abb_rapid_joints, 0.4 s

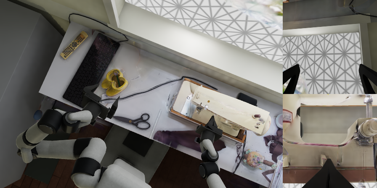R joints -71 73 -103 -121 -101 17 -32, 432 -197 241, 86 10 -50, -11 99 0, 0. L joints 44 71 122 -142 15 -68 -78, 275 245 449, 78 -1 -62, 1 100 0, 89. Camera 266 96 1349, 8 4 -100, 52 -85 1
T_ROB_R: MoveAbsJ [-71.3,73.2,-103.1,-120.7,-100.8,17.5,-32.4], vmax, fine, tool0;
T_ROB_R: g_MoveTo 0.0;
T_ROB_L: MoveAbsJ [44.0,71.2,122.0,-142.3,15.1,-68.2,-77.9], vmax, fine, tool0;
T_ROB_L: g_MoveTo 89.5;

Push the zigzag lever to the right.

T_ROB_R: MoveAbsJ [-71.3,72.8,-102.9,-121.1,-100.4,17.6,-34.4], vmax, fine, tool0;
T_ROB_L: g_MoveTo 89.3;
